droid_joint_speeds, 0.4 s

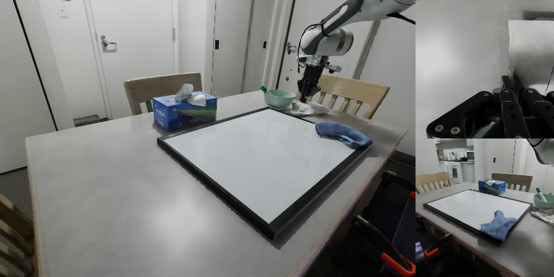R joints -41 61 4 -63 -2 129 -109, 622 -490 47, 8 -5 -100, -93 35 -9, 9. Camera 185 511 315, 67 -58 -46, -64 -77 4

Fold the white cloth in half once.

[0.00, 0.03, 0.00, 0.03, 0.00, 0.00, 0.00, 1.00]
